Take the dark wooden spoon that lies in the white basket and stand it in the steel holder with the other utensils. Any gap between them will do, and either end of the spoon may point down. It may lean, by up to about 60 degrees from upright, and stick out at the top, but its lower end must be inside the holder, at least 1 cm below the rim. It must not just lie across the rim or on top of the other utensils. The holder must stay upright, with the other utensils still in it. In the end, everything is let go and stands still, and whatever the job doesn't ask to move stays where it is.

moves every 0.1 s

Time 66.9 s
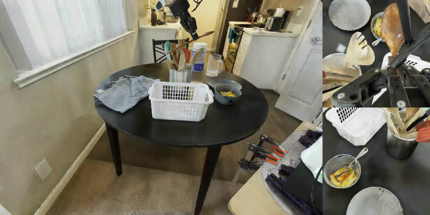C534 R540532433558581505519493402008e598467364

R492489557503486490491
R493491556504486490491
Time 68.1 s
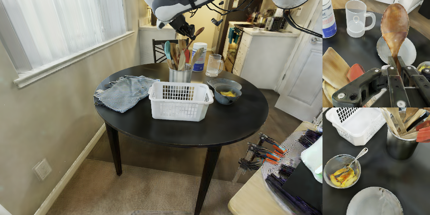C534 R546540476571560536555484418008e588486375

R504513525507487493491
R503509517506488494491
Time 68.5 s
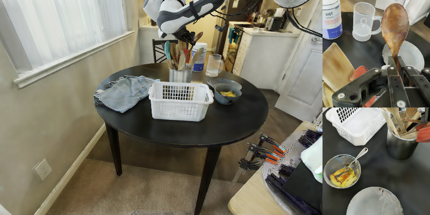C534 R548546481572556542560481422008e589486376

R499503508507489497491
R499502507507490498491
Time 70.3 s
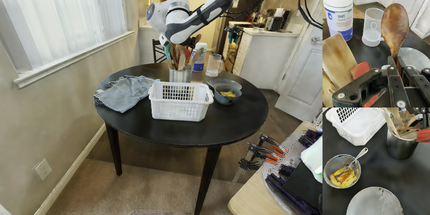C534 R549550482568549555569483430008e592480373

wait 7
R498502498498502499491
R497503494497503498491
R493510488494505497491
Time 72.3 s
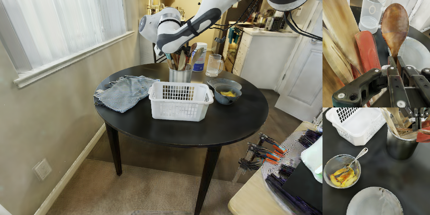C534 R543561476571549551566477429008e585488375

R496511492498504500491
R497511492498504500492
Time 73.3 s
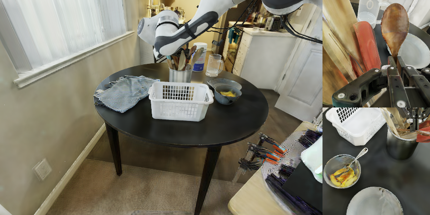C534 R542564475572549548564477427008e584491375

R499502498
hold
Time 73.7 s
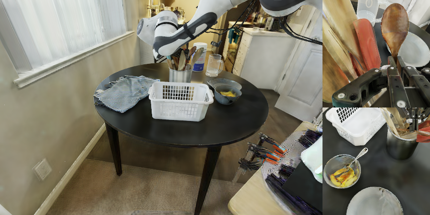C534 R542565474573550547564476427008e583492375

hold
hold
R501499501500500500516
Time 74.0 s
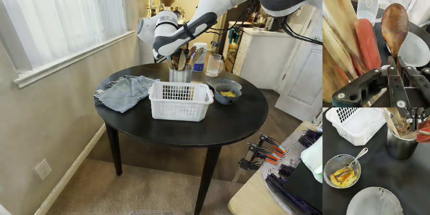C534 R542565474573550547564476427008e583492375

R501499501500500500516
R501499501500500500515
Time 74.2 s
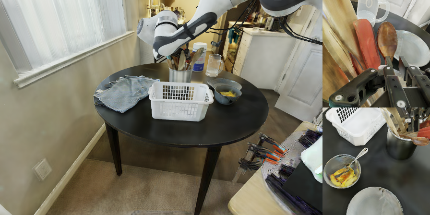C534 R542565474573550547564476427021e583492375

R501499500500500500506
hold
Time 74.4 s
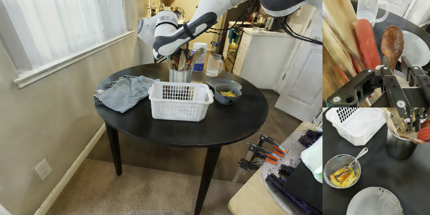C534 R542565474573550547564476427024e583492375

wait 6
R500493498
R500487496
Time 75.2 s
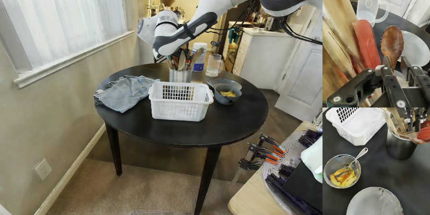C534 R542564474573550547563476426023e584492375

R499471492
R499456487
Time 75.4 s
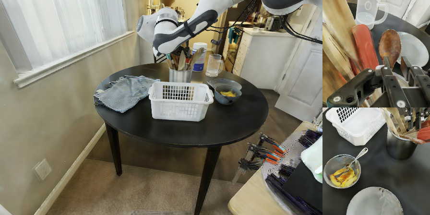C534 R542561474573550547563476426023e584490374

R498444481500499500511
R498438476500499500511
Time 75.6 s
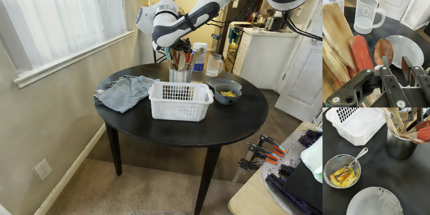C534 R541552472573550547563477426030e585487373

R497438469500499500540
R498441464500499499537
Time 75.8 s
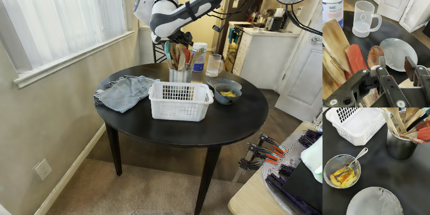C534 R540543468573551547563477426039e586483370

R499455468500499499540
R501467473500499499540
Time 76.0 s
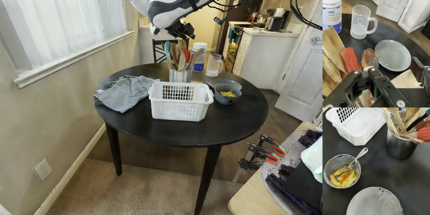C534 R539535463572551547564477426057e587479367

R503484484500499498535
R505494492500499498526
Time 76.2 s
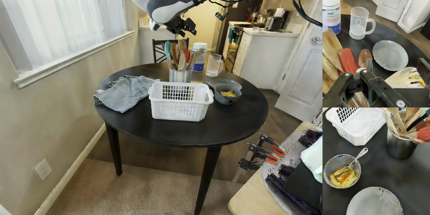C534 R538532461572551547564477427075e587477366

R505501496500500498517
R505502498500500499509
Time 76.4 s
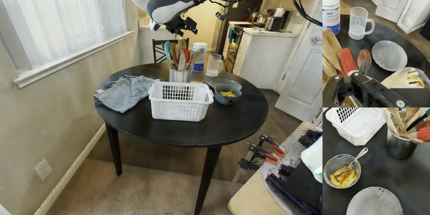C534 R539532460572551547564476427087e587477365

R504502498
R504501498
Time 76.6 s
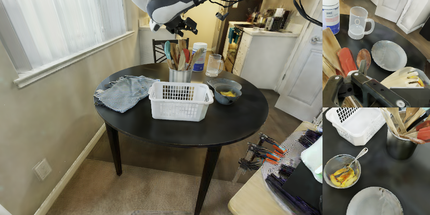C534 R539532460573551547564476427088e587477365

R503500499
R503499499
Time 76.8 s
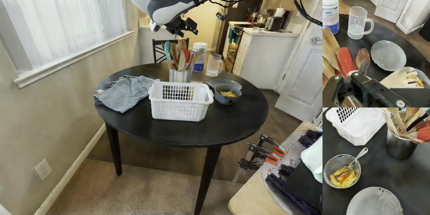C534 R539532460573550546564475427088e588477365

R502499500
hold
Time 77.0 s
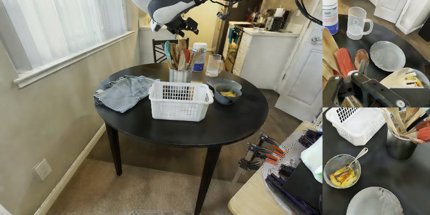C534 R540532460573550546563475427088e588476365

hold
R498501501
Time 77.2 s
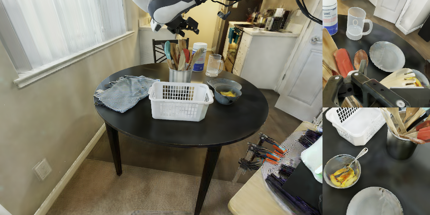C534 R540532460573550546563475427088e588476365

R497502501
R497502502
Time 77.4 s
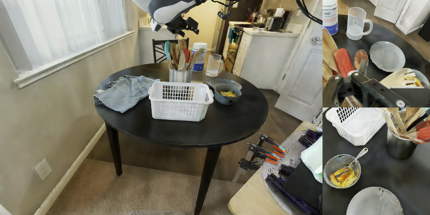C534 R540532460573550546564475427088e588476365

R497502501
R498501501
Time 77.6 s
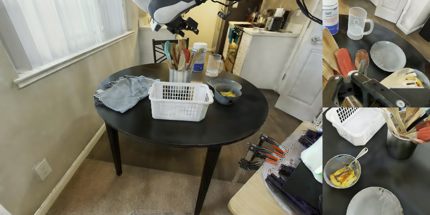C534 R540532460573550547564476427088e588476365

hold
hold
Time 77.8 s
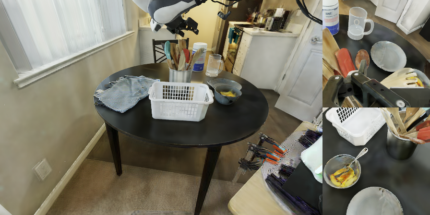C534 R540532460573550547564476427088e588476365

hold
hold
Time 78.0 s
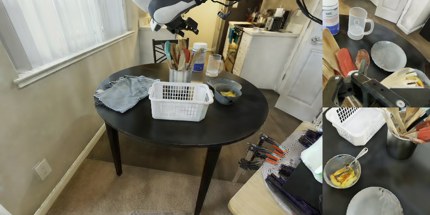C534 R540532460573550547564476427088e588476365

hold
hold
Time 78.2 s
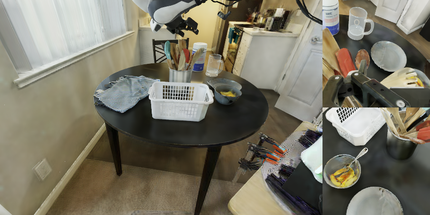C534 R540532460573550547564476427088e588476365

hold
hold
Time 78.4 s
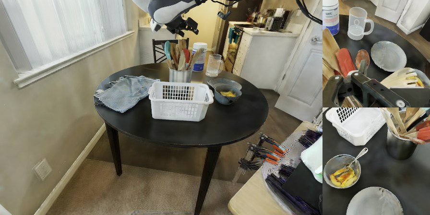C534 R540532460573550547564476427088e588476365

hold
hold
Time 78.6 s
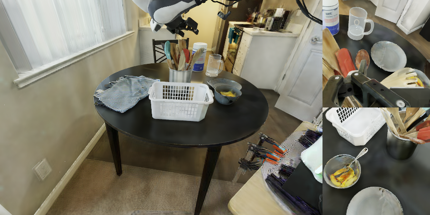C534 R540532460573550547564476427088e588476365

hold
hold
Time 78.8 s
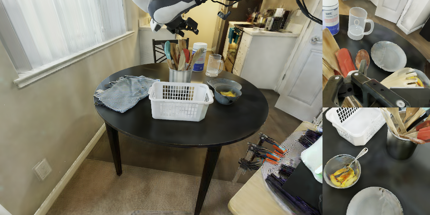C534 R540532460573550547564476427088e588476365

hold
hold
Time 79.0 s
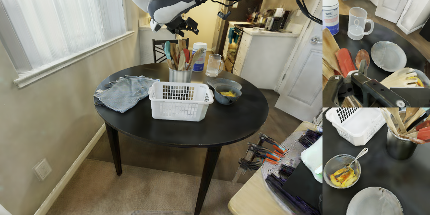C534 R540532460573550547564476427088e588476365

done
